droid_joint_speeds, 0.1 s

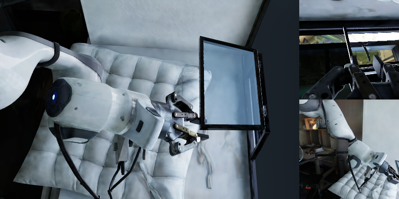R joints 14 39 -8 -117 38 211 -9, 735 -51 178, 76 -27 -60, 39 92 9, 32. Camera 489 -296 920, 21 43 -88, 90 -43 0

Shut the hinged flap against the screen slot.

[-0.13, 0.22, 0.06, 0.10, -0.22, -0.08, 0.18, 0.63]
